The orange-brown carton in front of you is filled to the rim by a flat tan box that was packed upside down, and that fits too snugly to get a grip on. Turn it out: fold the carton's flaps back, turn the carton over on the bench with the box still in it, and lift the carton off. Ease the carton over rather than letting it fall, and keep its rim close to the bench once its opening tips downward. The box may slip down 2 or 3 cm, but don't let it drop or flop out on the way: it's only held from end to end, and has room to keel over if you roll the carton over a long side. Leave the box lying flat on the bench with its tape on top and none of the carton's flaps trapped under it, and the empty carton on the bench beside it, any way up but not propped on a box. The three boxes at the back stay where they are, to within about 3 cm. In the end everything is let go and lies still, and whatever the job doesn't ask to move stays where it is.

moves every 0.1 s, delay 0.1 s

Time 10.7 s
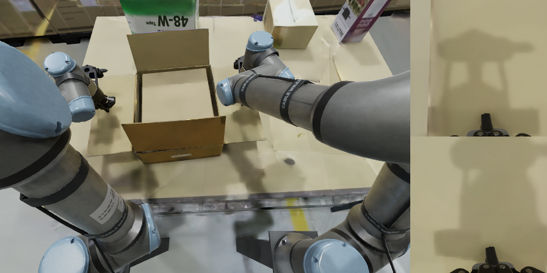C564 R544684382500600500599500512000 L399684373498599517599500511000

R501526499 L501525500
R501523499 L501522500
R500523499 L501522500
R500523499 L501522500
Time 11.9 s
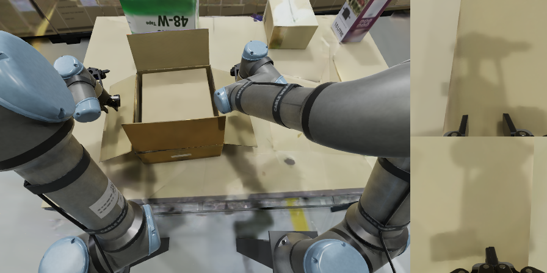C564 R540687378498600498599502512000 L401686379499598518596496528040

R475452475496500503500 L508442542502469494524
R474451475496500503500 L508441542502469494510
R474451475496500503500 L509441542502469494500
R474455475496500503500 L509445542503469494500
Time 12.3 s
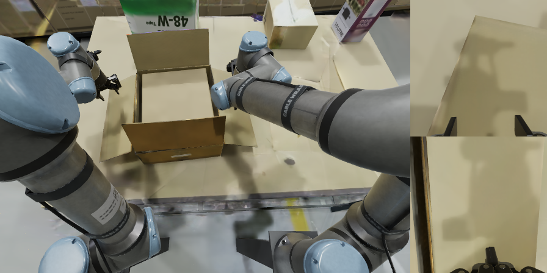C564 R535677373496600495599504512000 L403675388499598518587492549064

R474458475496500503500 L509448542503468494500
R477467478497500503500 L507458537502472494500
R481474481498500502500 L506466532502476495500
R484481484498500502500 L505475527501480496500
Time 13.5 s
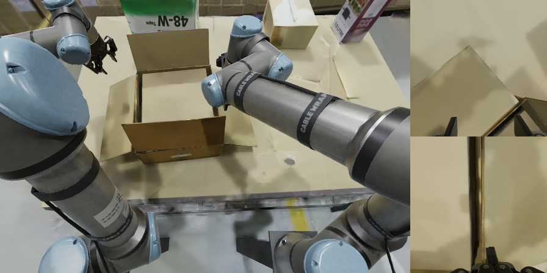C564 R522661361491599488599510511000 L407654408499598521549482585064

R490490490 L503487517501488498500
R489489490499500501500 L503486518501487498500
R488489489498500501500 L503486519501486497500
R490491490 L503488516501488498500
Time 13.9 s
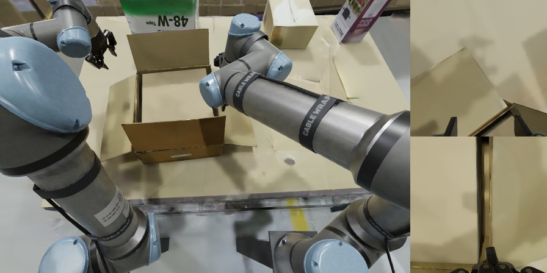C564 R520659359490599487599511511000 L408651411499598522541480589064

R490490490498500502500 L503488516501488497500
R490490490 L503487517501488497500
R489489490 L504486518501487497500
R489489489499500502500 L504486519501486497500
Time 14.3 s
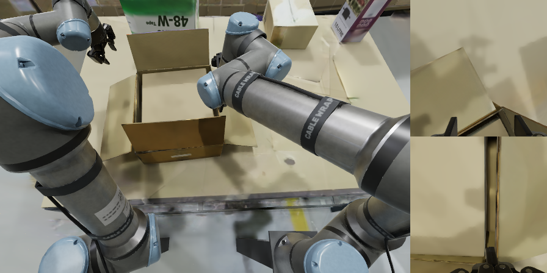C564 R517657356489598485599513511000 L409648415499597523530479593064

R490490491 L504488516500488498500
R490490491499500501500 L503488516500488498500
R491491490498500501500 L503488516500488498500
R490490490 L503488516501488498500
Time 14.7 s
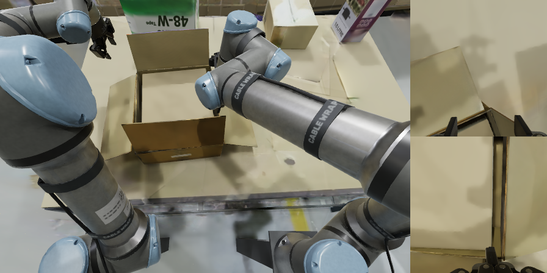C564 R515655354488598485598514511000 L410645419498597523521478595064

R490490491 L503488516501488498500
R491491491499500501500 L503488516501489498500
R493492493 L502490513501491498500
R493493494499500501500 L502491512500492498500
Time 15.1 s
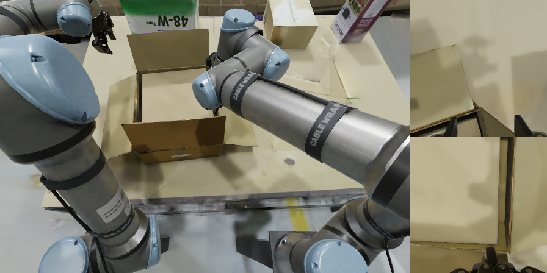C564 R512653352488598483598514511000 L410642423498597523510477597064

R494493494 L502492511500492498500
R494494494 L502492510500493498500
R494494495499500501500 L502493510501493499500
R495494495 L502493509501494499500
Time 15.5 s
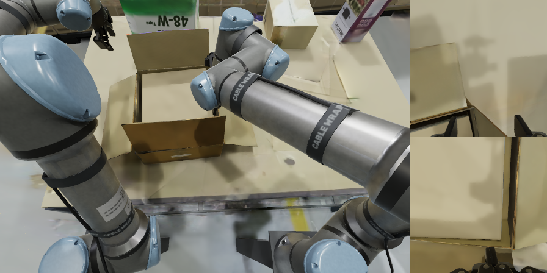C564 R511652350487598482598515511000 L411640426498597523503477597064

R495495495 L502494508501494499500
R496495496 L501494507500495499500
R496495496 L501495507500495499500
R496496497499500501500 L501495506500496499500
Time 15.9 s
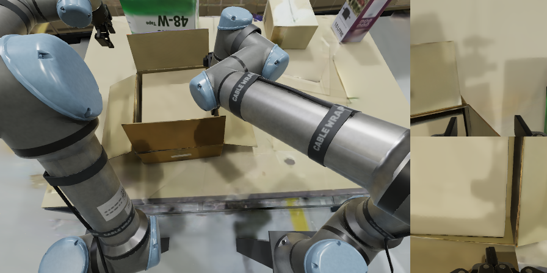C564 R510651349487597482598516511000 L411639427498597524499476597064

R496496497 L501496506500496499500
R497496497 L501496505500496499500
R497497498 L501497505500497500500
R498497498 L501497504500497500500
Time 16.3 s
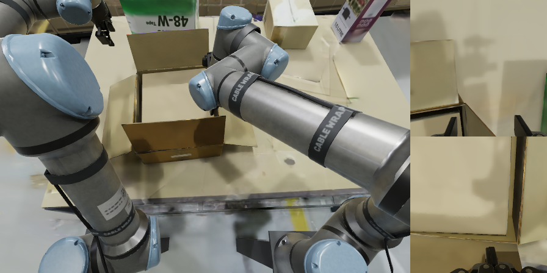C564 R509650348486597481598516511000 L412638429498597523495476597064

R498497498 L501497504
R498497498 L501497504500497500500
R498497498 L501497504
R498497498 L501497504501497499500
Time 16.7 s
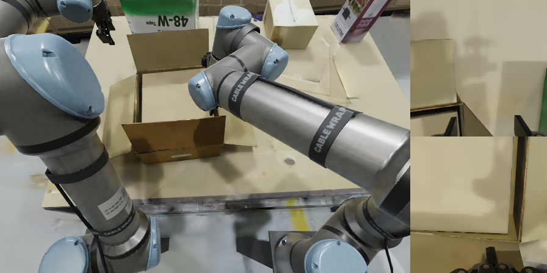C564 R508650348486597481598516511000 L412637429497597523493476597064

R498497498 L500497504
R498497498 L500497504
R498497498 L501497504500498499500
R498497498 L500497504500497499500
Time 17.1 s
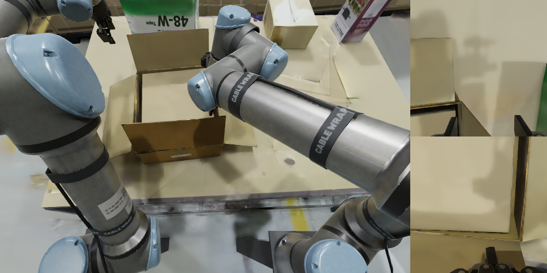C564 R508649348486597481598516511000 L412637430497597524491476597064

R498497498500500501500 L500497503
R499497499 L500498502
R499498499 L501499502
hold
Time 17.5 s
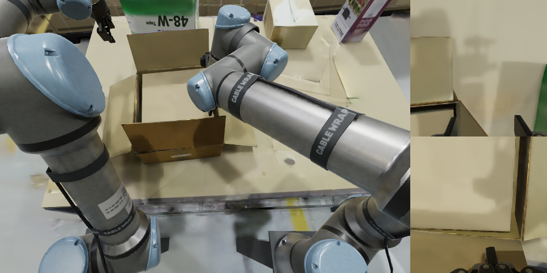C564 R507649347486597481598517511000 L412636431498597524489476597064

hold
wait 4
R502500495
R503500490
R504499485
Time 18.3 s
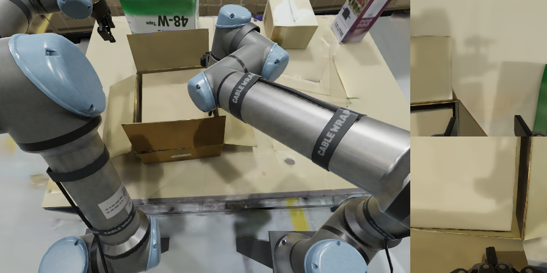C564 R508648346485597481598517511000 L412636431498597524489476596064

R504499480
R504498478
R504498476
R504498480
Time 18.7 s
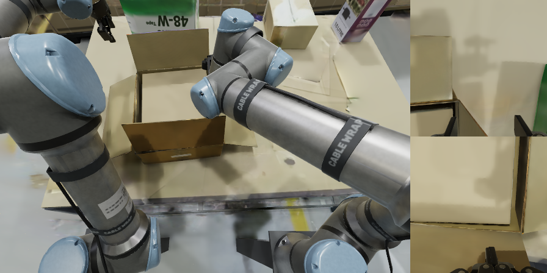C564 R509648342485597481598517511000 L412636431498597524489476597064

R503499479
R503499479
R503499478
R503499476
